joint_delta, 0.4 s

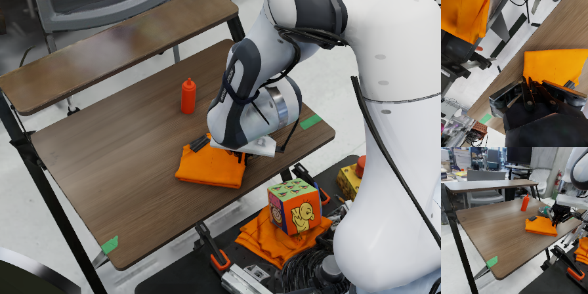R joints -8 33 1 -136 -4 170 40, 478 -53 22, 1 0 -100, 69 73 0, 9. Camera -183 439 1089, 53 -34 -78, -55 -84 0

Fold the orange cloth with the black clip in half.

R489420511475506439492491
